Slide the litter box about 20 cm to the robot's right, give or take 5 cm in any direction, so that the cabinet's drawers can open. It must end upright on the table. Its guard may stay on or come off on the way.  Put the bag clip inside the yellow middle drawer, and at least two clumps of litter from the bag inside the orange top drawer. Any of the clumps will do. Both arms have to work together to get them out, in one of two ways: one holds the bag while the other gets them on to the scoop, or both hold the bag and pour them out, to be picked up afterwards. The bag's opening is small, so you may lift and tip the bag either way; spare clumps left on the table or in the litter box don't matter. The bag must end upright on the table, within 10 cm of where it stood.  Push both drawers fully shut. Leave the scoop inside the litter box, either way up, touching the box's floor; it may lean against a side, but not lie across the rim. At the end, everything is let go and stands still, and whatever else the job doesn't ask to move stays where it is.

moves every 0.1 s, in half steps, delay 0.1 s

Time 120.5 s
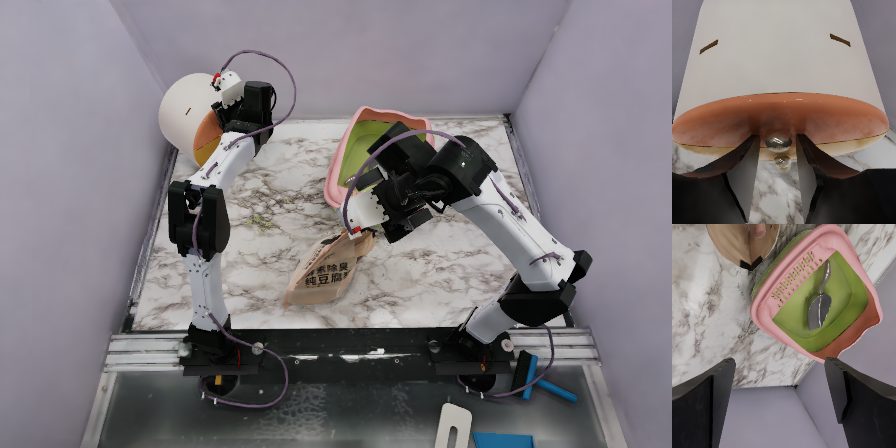C561 R523662352470590530449458575080 L417687435428526565568504573036

L551498461501500502514
L572496443501500502510
L587490432500500500514
L591472428504502499508
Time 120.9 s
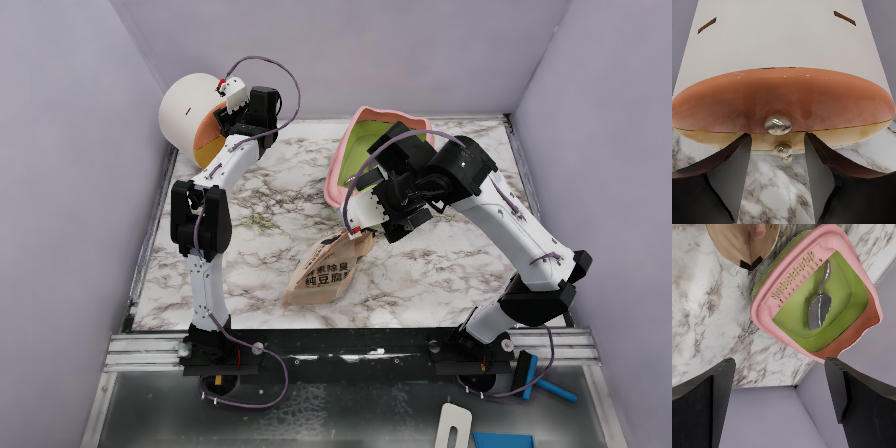C561 R523662352470590530449458575080 L421690432428527564567506574051

L565460438507498499508
L539460445508496501500
L517468459507494502500
L509476468504496502500
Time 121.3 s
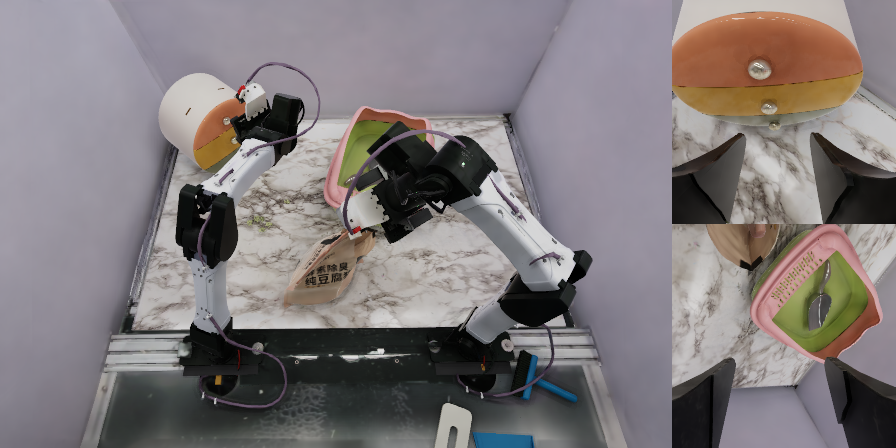C561 R523662352470590530449458575080 L432689427429527565568505573059

L508478472
L510478475
L510476478
L510476478
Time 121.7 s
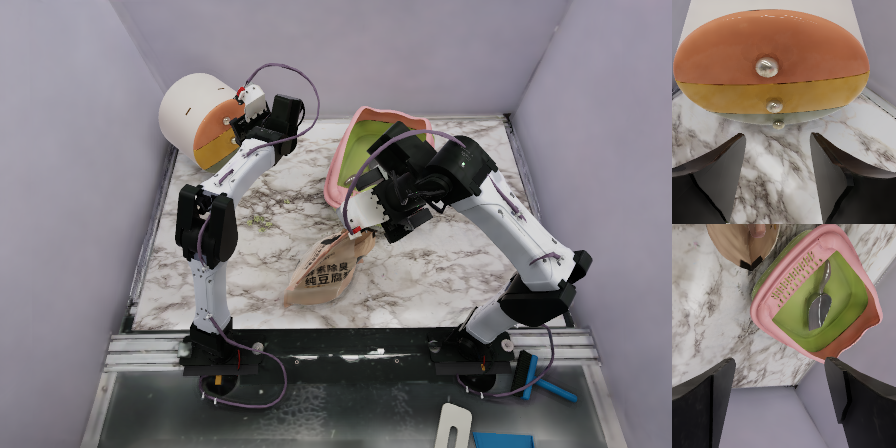C561 R523662352470590530449458575080 L431689425428527564567505574060

L510476481
L507482486
L502492493
L499504498
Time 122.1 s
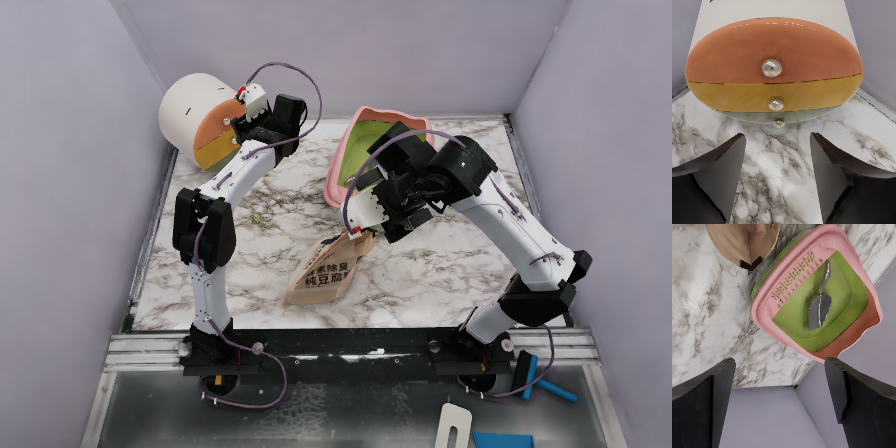C561 R523662352470590530449458575080 L433684423428525565567503574060

L498512501
L500510503
L500508503
L500508503
L500508503
L500508503
L500508503
L500508503
L500508503
L500508503
L500508503
L500506503
L501506502
L501506502
L501506502
L501504502
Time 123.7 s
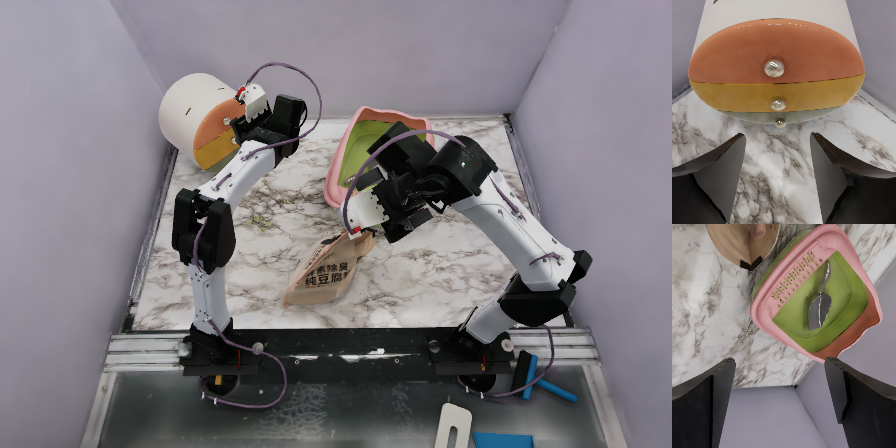C561 R523662352470590530449458575080 L433685422428525565567504574060

L501504502
hold
hold
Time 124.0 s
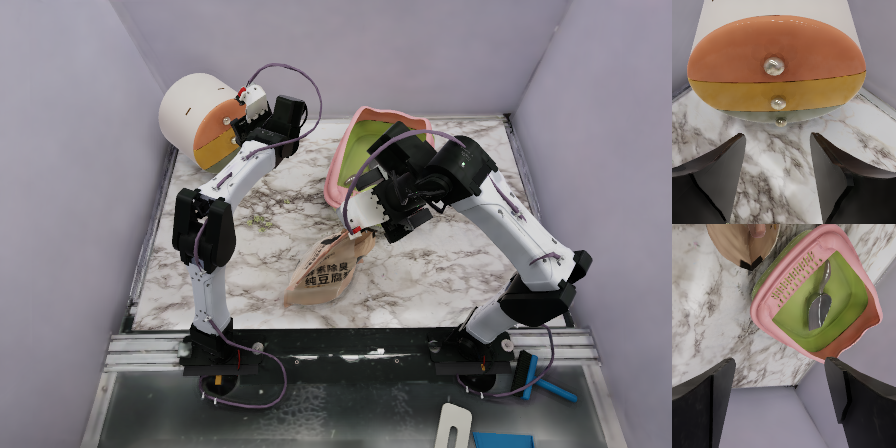C561 R523662352470590530449458575080 L433686423428525564567504574060

done
